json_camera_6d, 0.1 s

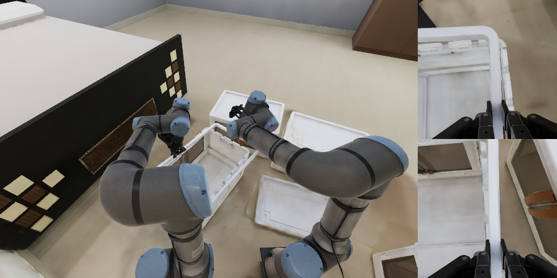R 177 -20 1050, -14 54 83, 67 -57 48, 16. L -189 88 955, -23 80 56, -74 -51 43, 16. Camera 1138, 0 -65 -76
{"right": {"position": [0.177, -0.020, 1.050], "rotation": [-0.731, -0.619, 0.286, 0.668, -0.566, 0.483], "gripper": 0.016}, "left": {"position": [-0.189, 0.088, 0.955], "rotation": [-0.631, 0.315, -0.709, -0.742, -0.512, 0.433], "gripper": 0.016}}

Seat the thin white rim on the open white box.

{"right": {"position": [0.158, -0.027, 1.058], "rotation": [-0.748, -0.605, 0.274, 0.649, -0.578, 0.494], "gripper": 0.000}, "left": {"position": [-0.204, 0.086, 0.956], "rotation": [-0.615, 0.326, -0.718, -0.757, -0.498, 0.422], "gripper": 0.000}}
